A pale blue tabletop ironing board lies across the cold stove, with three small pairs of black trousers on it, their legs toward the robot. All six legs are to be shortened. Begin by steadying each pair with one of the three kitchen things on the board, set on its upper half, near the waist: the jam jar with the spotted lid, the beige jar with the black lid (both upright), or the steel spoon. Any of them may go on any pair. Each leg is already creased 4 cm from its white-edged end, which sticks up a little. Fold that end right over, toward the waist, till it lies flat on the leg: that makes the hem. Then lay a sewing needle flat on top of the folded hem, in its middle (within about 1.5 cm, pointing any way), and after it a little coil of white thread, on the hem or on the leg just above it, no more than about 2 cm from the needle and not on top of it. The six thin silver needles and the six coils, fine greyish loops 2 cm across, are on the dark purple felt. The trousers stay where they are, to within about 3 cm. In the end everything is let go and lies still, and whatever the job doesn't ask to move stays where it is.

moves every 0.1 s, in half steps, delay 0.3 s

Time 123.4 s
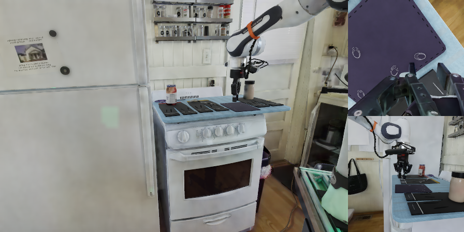C517 R582556494498600499450499414035e628459387

hold
hold
hold
R504508500
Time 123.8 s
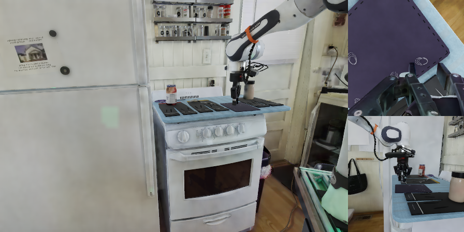C517 R582558494499600499449499414035e627459387

R506516500
R506524498
R504532498
R502534500
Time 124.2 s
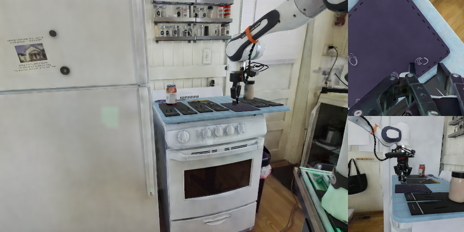C517 R582559494499600499447499415035e627459387

R502536500
R500532500
R500528500
R500524500
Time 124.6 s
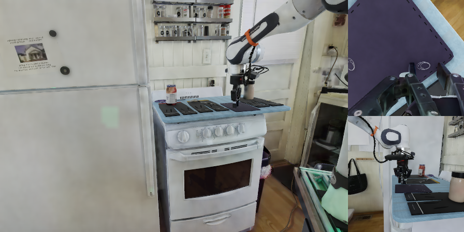C517 R583563494500600500447500415035e626459388

R498522500
R498522500
R498522500
R498520500500498500465
